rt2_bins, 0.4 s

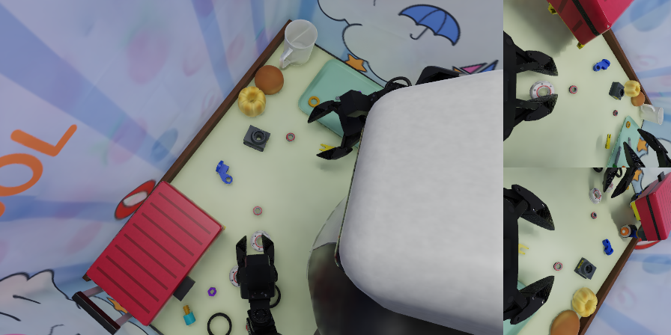R 204 -207 98, 44 48 -76, 73 -68 0, 92. L 178 104 70, 42 -52 -74, -78 -62 -1, 39. Camera 200 85 871, 12 -17 -98, -82 -58 0

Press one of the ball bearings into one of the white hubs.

0 128 128 128 128 128 128 0 140 105 120 132 131 113 149
